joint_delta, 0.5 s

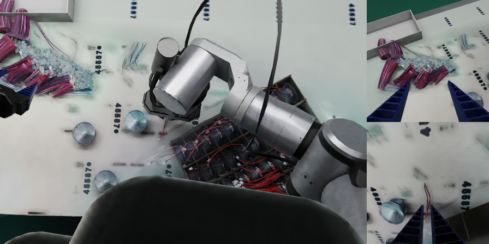R joints -62 -11 63 -67 -58 73 -27, 323 65 23, 0 18 -98, -1 -98 -18, 14. L joints 27 50 14 -124 57 45 98, 333 372 147, 68 -18 -71, -26 -97 0, 71. Camera 142 -1 895, 20 3 -98, 15 -99 0

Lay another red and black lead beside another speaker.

R498353436220465643689501 L500500500500500500500501
